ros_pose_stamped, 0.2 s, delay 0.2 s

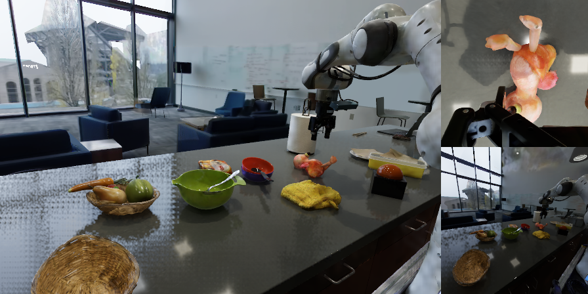R 589 -459 168, -1 0 -100, 8 100 0, 87. Camera -48 588 439, 76 -59 -28, -60 -80 5
pose: {position: {x: 0.5887, y: -0.4593, z: 0.1684}, orientation: {x: -0.039, y: -0.999, z: 0.000, w: 0.007}}
gripper: {position: 0.0873}

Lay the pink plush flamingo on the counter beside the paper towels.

finished: true
